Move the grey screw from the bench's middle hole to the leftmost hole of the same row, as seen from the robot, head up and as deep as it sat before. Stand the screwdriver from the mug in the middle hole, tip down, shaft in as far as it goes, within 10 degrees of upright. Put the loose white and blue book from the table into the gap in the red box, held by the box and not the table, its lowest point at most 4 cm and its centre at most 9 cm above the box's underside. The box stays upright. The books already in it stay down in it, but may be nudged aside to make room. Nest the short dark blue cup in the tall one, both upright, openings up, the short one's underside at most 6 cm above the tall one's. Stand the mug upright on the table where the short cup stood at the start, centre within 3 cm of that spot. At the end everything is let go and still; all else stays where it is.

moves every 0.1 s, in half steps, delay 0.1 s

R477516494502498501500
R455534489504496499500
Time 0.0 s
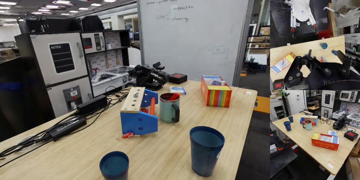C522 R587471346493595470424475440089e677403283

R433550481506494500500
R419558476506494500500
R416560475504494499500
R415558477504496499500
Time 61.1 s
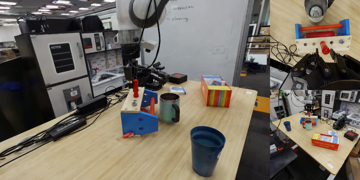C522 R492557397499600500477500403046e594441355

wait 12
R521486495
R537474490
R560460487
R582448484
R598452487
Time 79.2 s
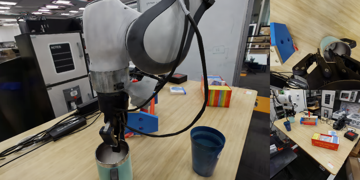C522 R483577329500600500475500403036e579442332

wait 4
R500478500
R500454500
R500426500
R505406498
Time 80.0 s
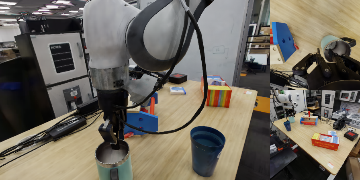C522 R481573330498600501475500403036e580440332

R521404505499502496500
R536410512498504493500
R556436528500510494500
R570460541502516494500
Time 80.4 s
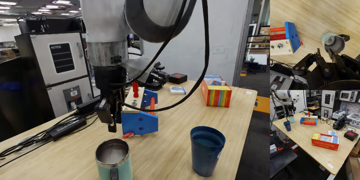C522 R482560334497600503473503404036e585432331

R582480552503520497500
R583492559507524498500
R581496560508526501500
R578496561509526503500
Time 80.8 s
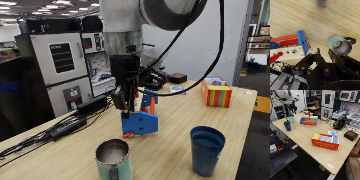C522 R493558343499600507464506407036e590425332

R576494562511526504500
R573494564511524504500
R573492565513524505500
R571492565513522505500
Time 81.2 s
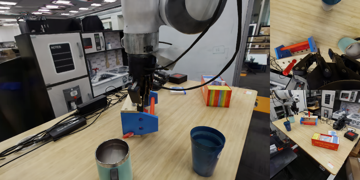C522 R504559353499599512453510412036e595420331

R569492564513522505500
R569494564513522506500
R567494564513524506500
R565494563513522506500
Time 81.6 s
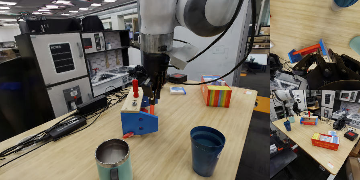C522 R514559364498598519443514419036e599417331

R565492563513522506500
R565492563513522506500
R561492562513522506500
R561494563512522508500
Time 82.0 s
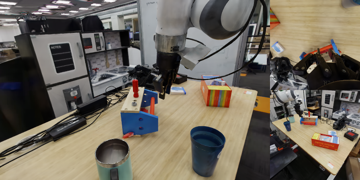C522 R525559375497597524434517427036e602414331

R558496565512522508500
R555496566512522508500
R554498570512522508500
R551498573514522509500
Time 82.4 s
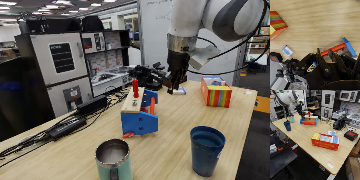C522 R535559385496595530426517436036e604413332

R548500574514522509500
R544502575514520509500
R541506578514520509500
R538510581512520508500
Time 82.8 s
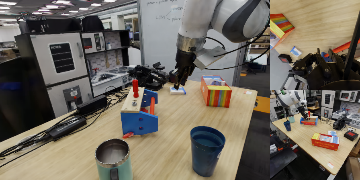C522 R544559396495593536418517445036e604413332

R534518586512520508500
R530524591514520509500
R524526595514520509500
R518526601516518510500
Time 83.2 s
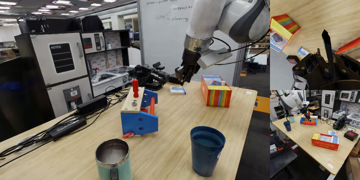C522 R553560407495591540411514456036e602415333

R511528608516518510500
R508528611518516508500
R505532614518516508500
R500532616518516508500
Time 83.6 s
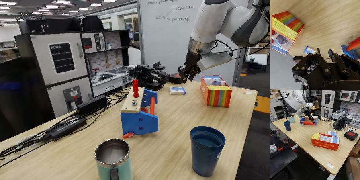C522 R559562419494589545406510467036e596421334

R498534616518514508500
R495534619518514508500
R493536623519514511500
R490536619519514511500
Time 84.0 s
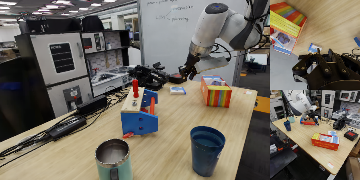C522 R563565433494586551403506477036e588431336

R490538619519514511500
R488538619519514511500
R488538619517514512500
R491538622517512512500
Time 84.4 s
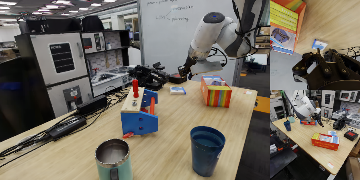C522 R565568446494582557401502487036e583442340

R495538623516512514500
R494538621516512514500
R491544618516512516500
R486548614516512516500
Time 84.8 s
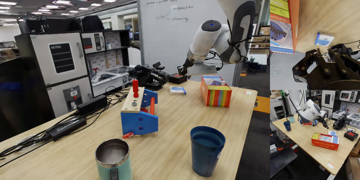C522 R569571461494578562400496496036e582452346

R482552606514510515500
R476548583511506512500
R471552570507502509500
R469550559506498506500
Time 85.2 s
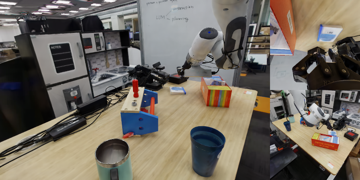C522 R571575472494575566400491502036e583460352

R466548554504498506500
R470546551
R472542545
R475538542
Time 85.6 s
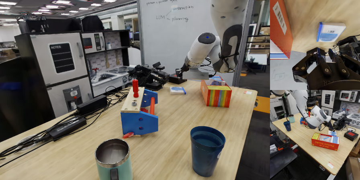C522 R570579477492574567401488501036e585465357

R476534538
R475534536
R476534534
R476532532
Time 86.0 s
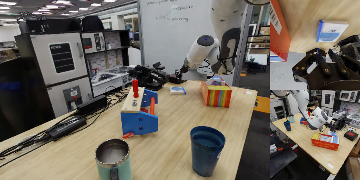C522 R570581480492574567401487502036e587468359

R478530526
R479526522
R481522519
R479522518
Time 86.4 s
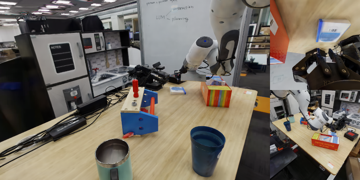C522 R570582481492574567401487502036e588469361

R480520516
R480518514
R483510513
R488502511
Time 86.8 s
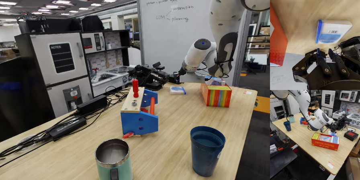C522 R568585482492574567401488502036e589471361

R491496507
R497494503
R500494500
R501498496
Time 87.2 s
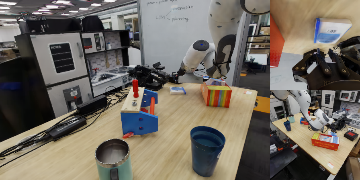C522 R567585483492573568401488500036e590472362

R503498497
R503498497
R503498497
R503498497
R503498497
R503498497
R503498497
R503498497
R501512509496500501500
R501524522492500499500
R498522523492498499500
R493518532496496501500
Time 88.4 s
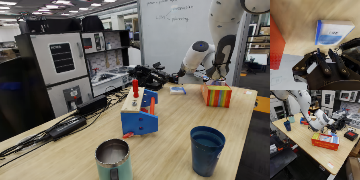C522 R568589484493575565401489502036e592472364

R490514535
R489518532
R484522526
R485524524
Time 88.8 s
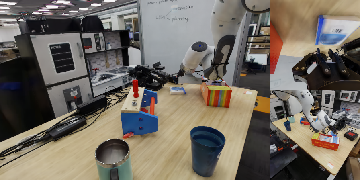C522 R568590488492576565401488503036e597473369

R486526523
R488528521
R490530522
R490530522
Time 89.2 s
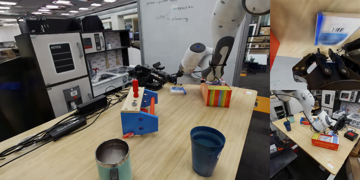C522 R567591490492576564401488503036e599475371

R490524518
R491520514
R490516509
R492516506
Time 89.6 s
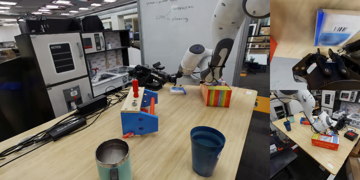C522 R567593491492576565401488502036e601477372

R492516506
R494514504
R494512504
R496508505
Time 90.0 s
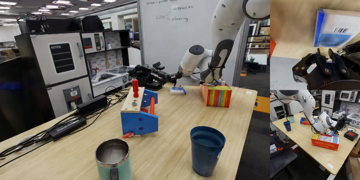C522 R567594492492576565401489500036e601479372

R497504503
hold
hold
hold
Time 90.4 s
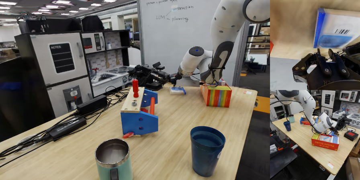C522 R566595492491575565401488500036e602480373

hold
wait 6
R501496490
R500492481498500499500
R496492469494500500500
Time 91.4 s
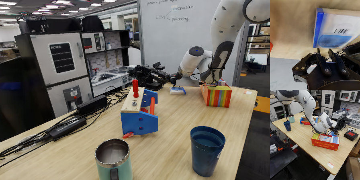C522 R566595492491575565401488500036e602480372

R492490455492500499500
R491488446489500500500
R488490438485498501500
R485492427483498500500
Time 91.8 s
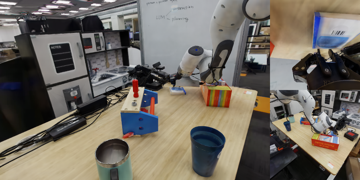C522 R564594489491577563401488500036e601477372

R486494419481498500500
R489496411477496498500
R487496404475494498500
R487498398473492497500
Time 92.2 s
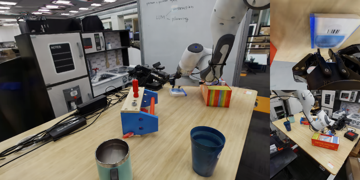C522 R561594481490581558401488501036e600471371

R487496396473492497500
R488498394474490495500
R490496395474490495500
R491496393474488495500
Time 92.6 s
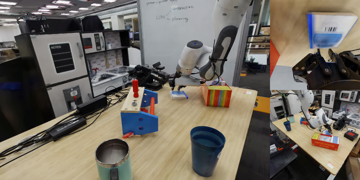C522 R558595470489586549401488499036e603463372

R491496391474486495500
R493494392474484495500
R493494392474482495500
R495492392474480495500
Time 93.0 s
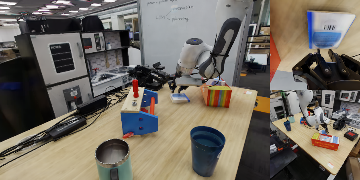C522 R556595458488591539401489495036e607457373

R496492395477478494500
R496490395477476494500
R498490396477472492500
R499490400477470492500
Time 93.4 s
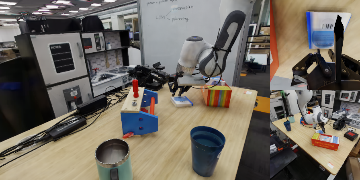C522 R554596447488595529401491487036e612453374

R501488407479470493500
R503488418483474494500
R505488438487480495500
R505490444489482496500
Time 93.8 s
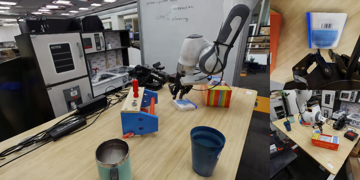C522 R553596438487597520403492477036e616450376

R505490449491482495500
R505492449491482495500
R505492449491482495500
R504490451491482497500
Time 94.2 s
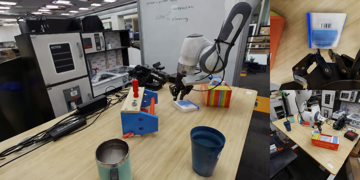C522 R553596435488598517405493471036e618449376

R504490453491484497500
R505490455492484497500
R505490461492488497500
R506490466494490498500
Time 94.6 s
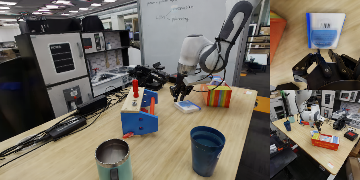C522 R553596432488598514406493466036e619449376

R506490470494492498500
R505490472496494499500
R505490472496494499500
R505490472496494499500
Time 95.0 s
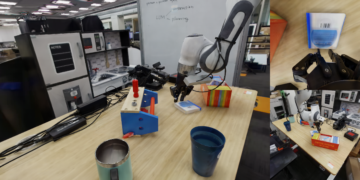C522 R553596431488598514407494465036e620448376

R504490476
R503490484
R503494492
hold
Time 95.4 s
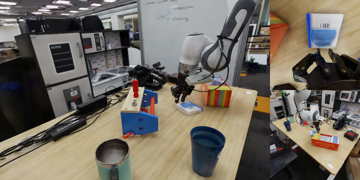C522 R554595428488599512408494462036e620446376

hold
hold
R497502503
R497502503
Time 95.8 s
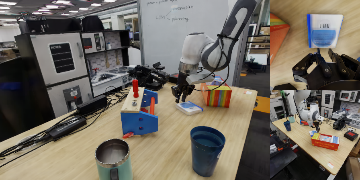C522 R554594428488599512407494463036e620446375

R497502503
R497502503
R497502503
R497502503
R497502503
R496504480497486497500
R497504459492472493500
R502504439488458492500
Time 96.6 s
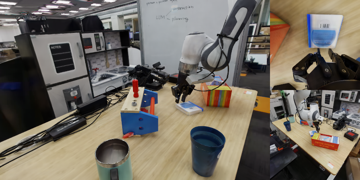C522 R553594427489599510409494458036e621446376

R507506426487452489500
R516508417487448489500
R523508417489448490500
R532508414491446488500
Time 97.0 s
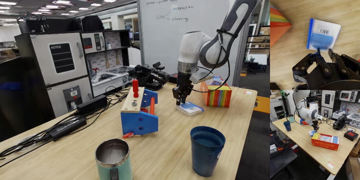C522 R553594419492600503422496438036e624444376

R540508415493446489500
R550508416494448487500
R560508419496450488500
R569508424498456489500
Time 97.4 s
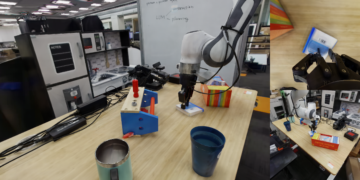C522 R557594409497600498440497420036e625442375

R576510429498462489500
R582510433499470491500
R589508440499476491500
R592508447500484494500
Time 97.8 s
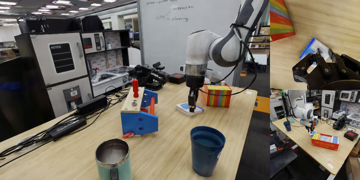C522 R565594401501600497453498412036e627439374

R596508455502490494500
R500500500500500500500
R500500500
R485500505
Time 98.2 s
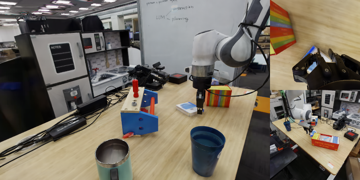C522 R569594399503600495454497411036e628437374

R487500506
R491502507
R493502508
R493502508
R490484511503508499500
R486468516504518499500
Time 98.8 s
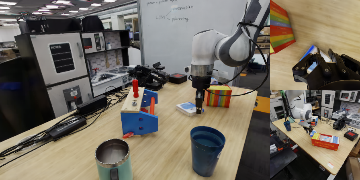C522 R568594399502600495453497412036e628436373

R479462529504526499500
R475460542505532498500
R469470559505540498500
R465482570507544498500
